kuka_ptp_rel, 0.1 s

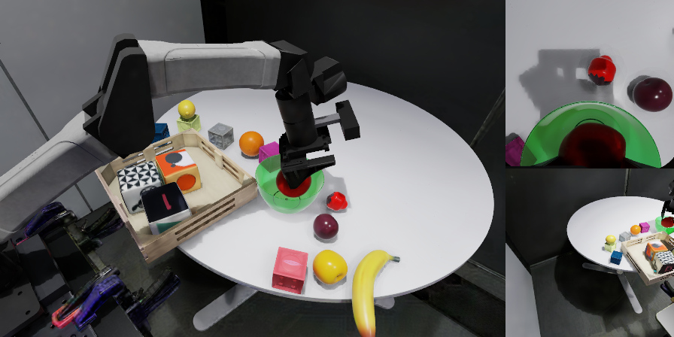R joints -21 153 146 -66 7 29, 506 -191 86, 23 -22 -95, -77 -64 -4, 65. Camera 126 -430 484, 55 52 -65, 68 -73 0

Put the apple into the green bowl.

PTP_REL {A1 0.03, A2 1.00, A3 1.34, A4 -0.85, A5 0.14, A6 0.00}
GRIP(58.1)
